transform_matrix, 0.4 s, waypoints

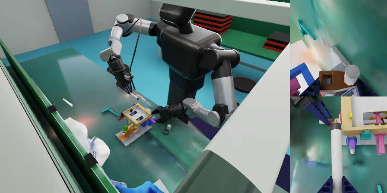R 313 -124 204, -22 51 -83, 97 22 -12, 13. L 236 12 41, 69 -55 -47, -11 57 -82, 47. Camera 644 618 871, -39 -65 -65, -86 51 0
right matrix: -0.122 0.967 -0.223 0.313 0.833 0.221 0.506 -0.124 0.539 -0.124 -0.833 0.204; gripper: 0.013
left matrix: -0.720 -0.105 0.686 0.236 -0.611 0.566 -0.554 0.012 -0.330 -0.818 -0.471 0.041; gripper: 0.047

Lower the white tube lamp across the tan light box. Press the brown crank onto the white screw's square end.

right matrix: -0.124 0.967 -0.223 0.313 0.833 0.224 0.507 -0.124 0.540 -0.123 -0.833 0.203; gripper: 0.000
left matrix: -0.716 -0.104 0.690 0.244 -0.614 0.564 -0.552 0.014 -0.332 -0.819 -0.468 0.042; gripper: 0.000
